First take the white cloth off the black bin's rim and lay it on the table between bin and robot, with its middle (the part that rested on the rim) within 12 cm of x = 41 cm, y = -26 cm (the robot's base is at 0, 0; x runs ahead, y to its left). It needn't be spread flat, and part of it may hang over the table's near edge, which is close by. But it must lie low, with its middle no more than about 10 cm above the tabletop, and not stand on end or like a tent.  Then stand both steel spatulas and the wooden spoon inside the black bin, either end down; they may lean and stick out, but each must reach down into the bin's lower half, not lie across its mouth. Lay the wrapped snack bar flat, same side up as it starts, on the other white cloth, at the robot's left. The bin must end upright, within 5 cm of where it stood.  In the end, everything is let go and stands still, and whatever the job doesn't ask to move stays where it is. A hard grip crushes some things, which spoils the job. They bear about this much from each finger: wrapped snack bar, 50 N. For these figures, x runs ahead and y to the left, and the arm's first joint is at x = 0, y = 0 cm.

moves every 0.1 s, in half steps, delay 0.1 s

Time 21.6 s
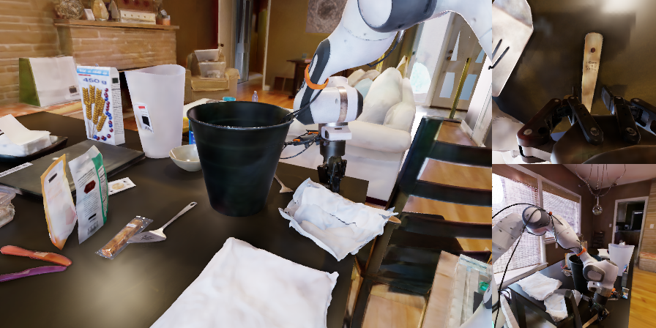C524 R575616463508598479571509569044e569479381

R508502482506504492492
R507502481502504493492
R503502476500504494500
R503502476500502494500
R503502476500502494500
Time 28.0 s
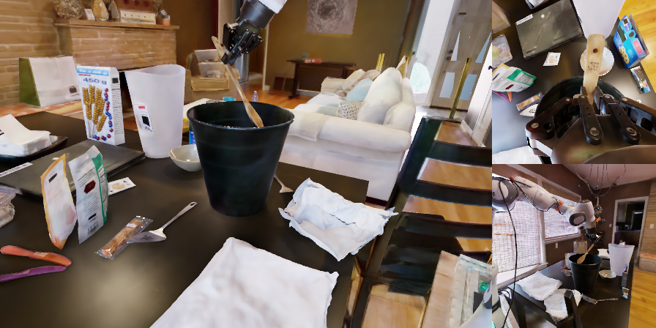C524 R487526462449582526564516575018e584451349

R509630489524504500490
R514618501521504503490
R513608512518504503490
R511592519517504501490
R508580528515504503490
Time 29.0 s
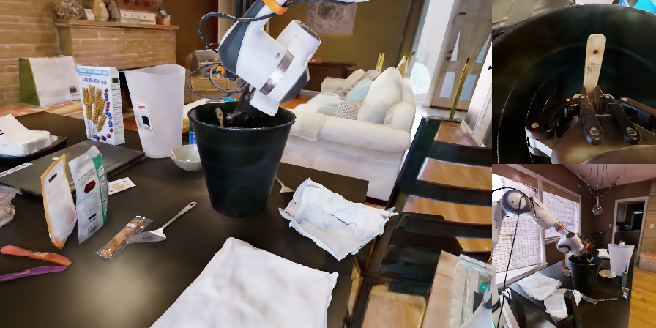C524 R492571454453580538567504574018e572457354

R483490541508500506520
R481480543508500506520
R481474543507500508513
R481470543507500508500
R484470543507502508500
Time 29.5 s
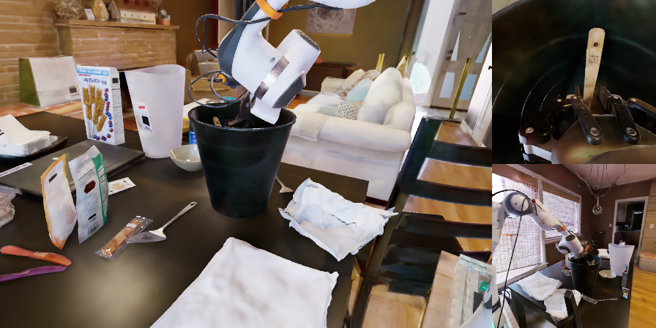C524 R492573454453580538567504574038e571458355

R483470541505502506500
R484474537505500506500
R487482527
R490492516
R494498505
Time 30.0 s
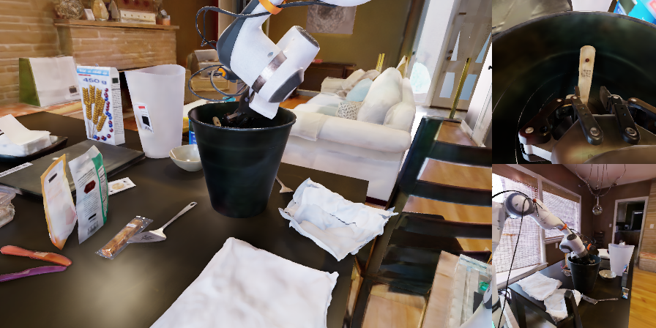C524 R491569460451577541567503574038e571459356

R496502495
R498502491
R499500493
R500498494
R502498496
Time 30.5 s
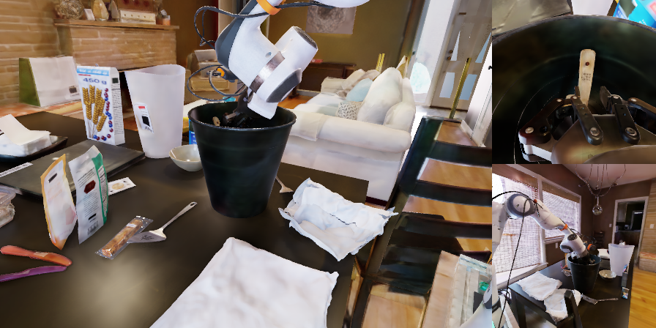C524 R490570460451577540567504574038e570460357

R502498496
R502498496
R502498496
R503498497
R503496497
R504496499
R503474492500496497500
R503452485500492497500
R491422468502480493500
R480402449502470490500
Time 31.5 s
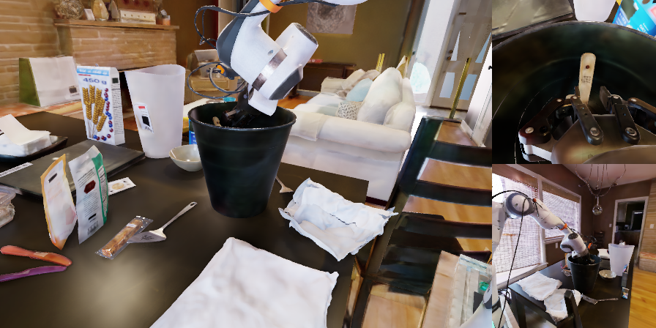C524 R489565460450577539563502577038e573458355

R462384425501454483500
R449374407503442476500
R436382392507430468500
R425394385510422462500
R414434384515416453500
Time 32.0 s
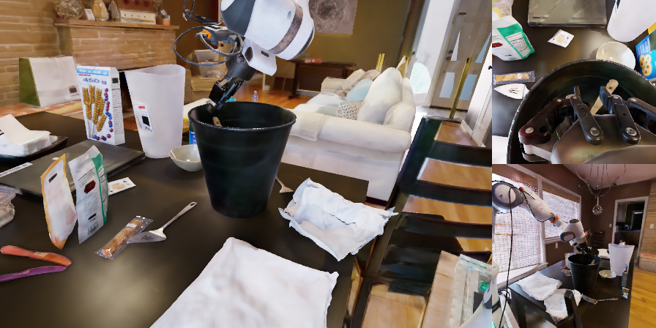C524 R478543444450584520527493596038e580452347

R408470387521412445500
R410528398526410438500
R411570408528410434500
R415616425531414431500
R419644440534416432500
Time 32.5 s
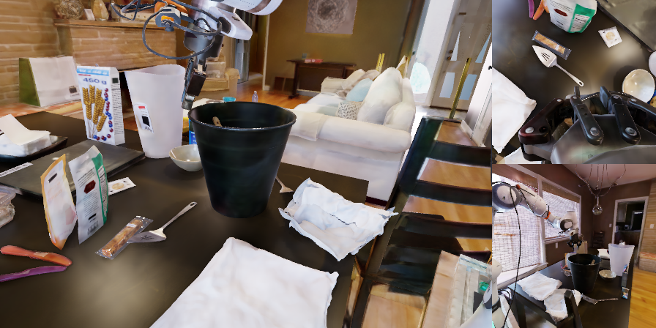C524 R465544419476597508466484593038e574454344

R427664452535422433500
R434670459536426435500
R441670469537430439500
R445668476537434445500
R452654484535442452500
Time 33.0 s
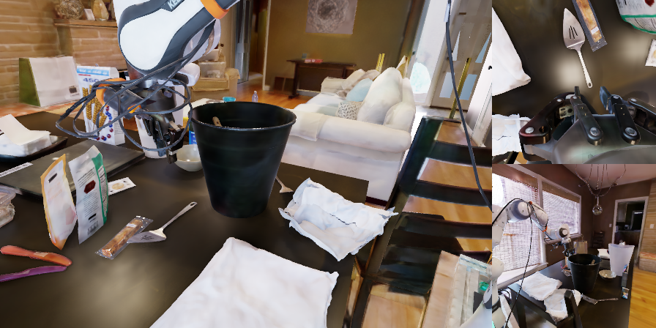C524 R458574407509597523423492564038e554466343

R457640492533448459500
R463616503529460470500
R468596512523468478500
R472560516518478487500
R473532518513486494500
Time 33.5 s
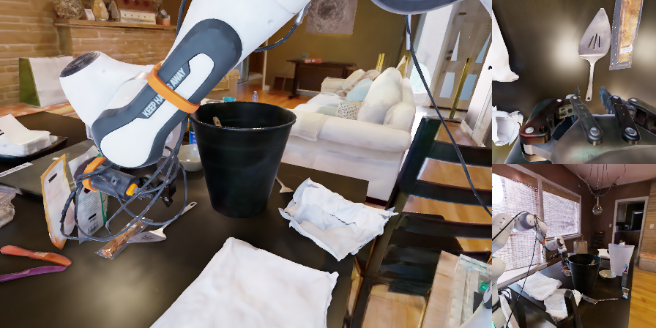C524 R456597404521590538410502544038e541479340

R472510516510490499500
R474502512508490501500
R477502510507492502500
R478504505507492502500
R481508503507494502500
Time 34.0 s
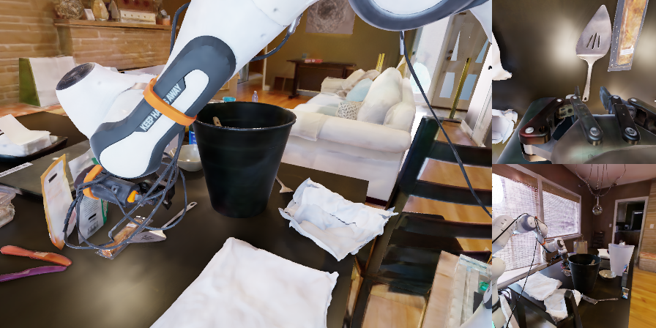C524 R454597406521589540409502542038e539482339

R484510503504494502500
R489508502
R493506504
R498500504
hold
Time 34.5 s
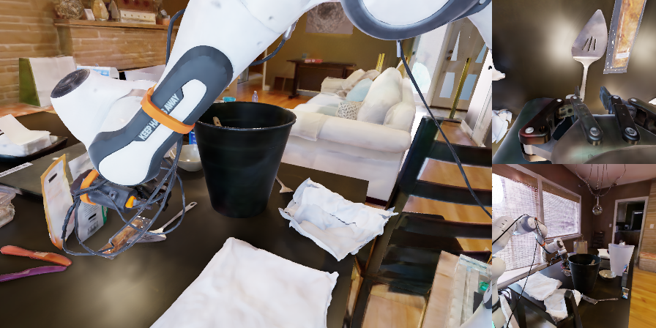C524 R452599406519588543408501540038e538483339

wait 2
R503498497
R503498497
R503498497
R503498497
R503498497
R503498497
R504520499
R506540500
R508562506
R509580511
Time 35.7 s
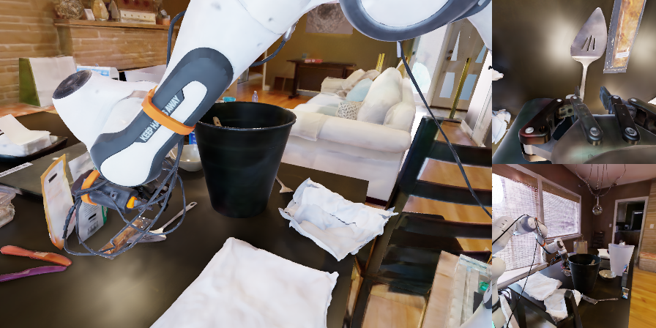C524 R453600407519588543408501539038e537485339

R507584515
R505580515
R503566513
R499552511
R494536508
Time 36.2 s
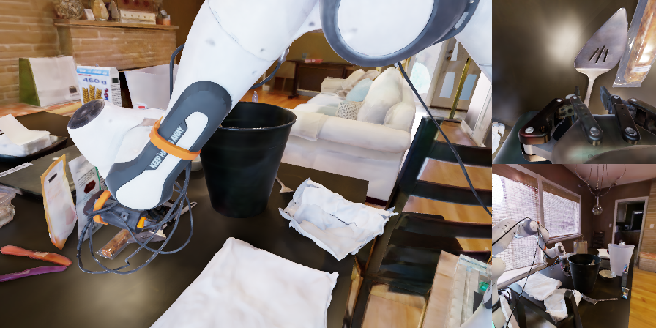C524 R455613409519588543408502539038e535489340

R491526505
R490520503
R490520503
R491520502501504502492
R491518502501504502492
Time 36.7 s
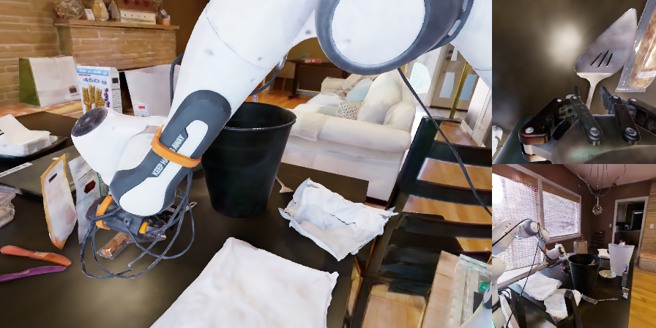C524 R455615409519588543408501539037e534491341

R491516502501504502463
R491514502501504502470
R491512502501504502472
R494512502500502500482
R498514501500502500490
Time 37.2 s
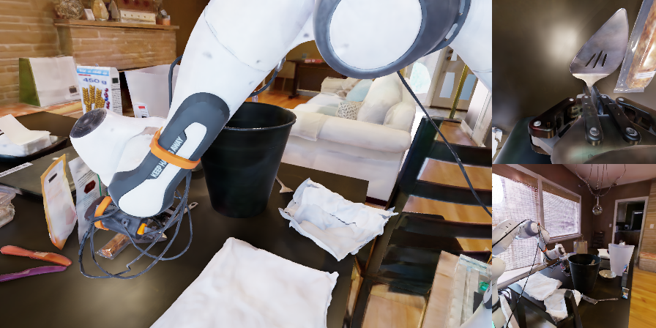C524 R454615409519588543408500540000e534492341

R502514499
R504514499
R504514499
R504514499
R506514498
R506514498
R506514498
R506514498
R506514498
R506514498
R506504498499502498536
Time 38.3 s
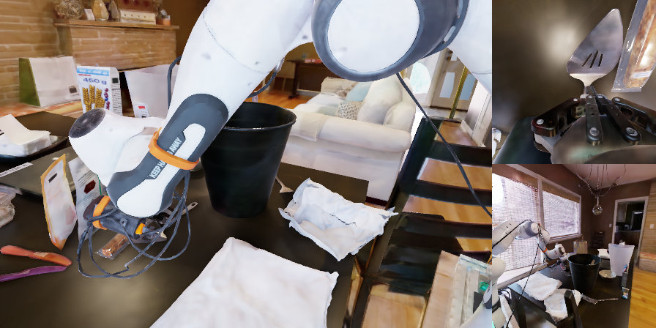C524 R453615410519588544408500540000e534492341

R506494498499502498536
R506494498499502498534
R509496498497502497524
R509500498497502497515
R507500496499502498506
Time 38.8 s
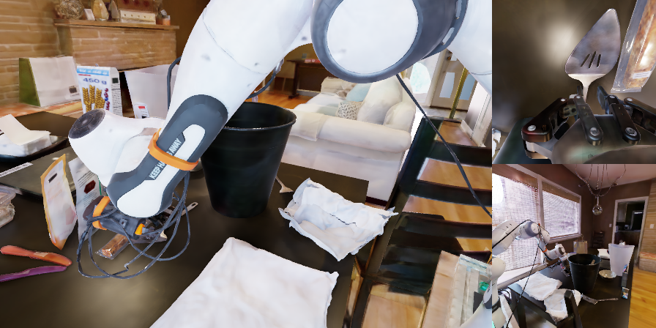C524 R453616410519588544408500540036e534493341

R505498496
R502496496
R502498496
R502500496
hold
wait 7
